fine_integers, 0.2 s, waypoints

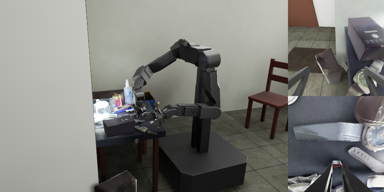R 413 -54 12, 1 1 -100, 100 8 1, 17. L 438 230 97, 92 1 -39, 0 -100 -2, 99. Camera 986 1638 832, -32 -88 -34, -94 34 0
41274,-5407,1239,21259,23084,166,1674,43845,23009,9736,-26070,245,-17228,9932

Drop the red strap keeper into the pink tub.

40882,-5518,3026,21221,23199,87,1199,43850,23012,9721,-26068,244,-17231,9848
